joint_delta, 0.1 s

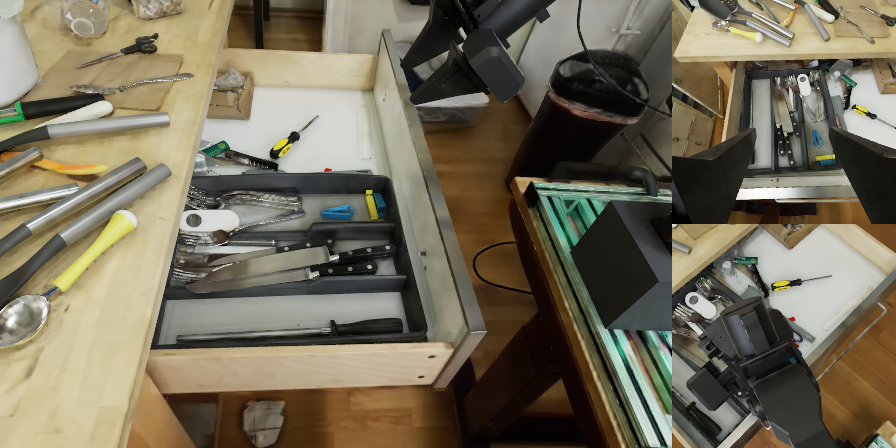R joints -16 84 66 -32 -12 -14, 390 -72 167, 66 3 -75, 5 -100 1, 66. Camera 495 364 408, -5 -66 -75, -100 0 7

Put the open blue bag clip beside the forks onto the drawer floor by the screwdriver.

R452617510547473429485
